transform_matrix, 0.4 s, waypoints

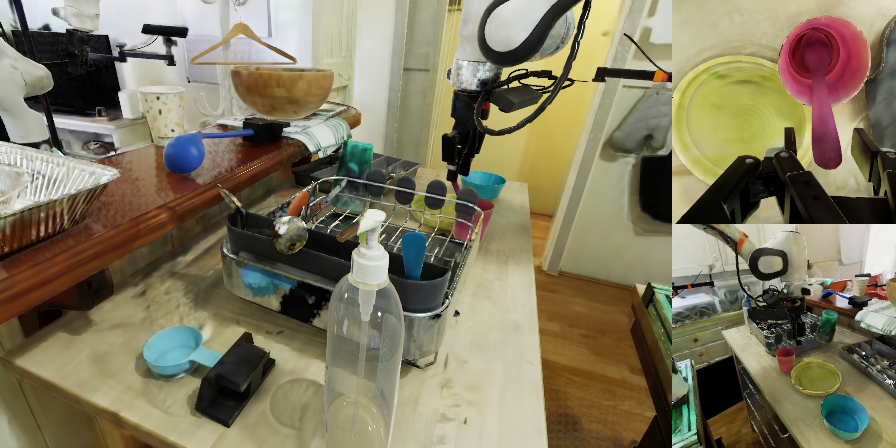R 484 -188 135, 0 -2 -100, 33 94 -2, 42. Camera 399 615 390, 36 -82 -44, -91 -42 3
matrix: -0.944 0.329 -0.003 0.484 0.329 0.944 -0.022 -0.188 -0.005 -0.022 -1.000 0.135; gripper: 0.042

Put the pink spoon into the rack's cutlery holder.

matrix: -0.950 0.312 -0.003 0.491 0.312 0.950 -0.002 -0.185 0.002 -0.003 -1.000 0.119
